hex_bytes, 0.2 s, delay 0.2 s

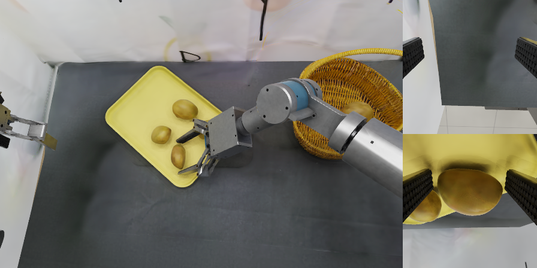R -119 748 190, -68 73 -9, 8 -5 -100, 74. L -399 582 180, -2 100 -2, 100 2 -6, 91. Camera 768, -9 95 31, 100 9 0

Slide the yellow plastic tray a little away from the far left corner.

7EF817704800800800300800800800800800800058
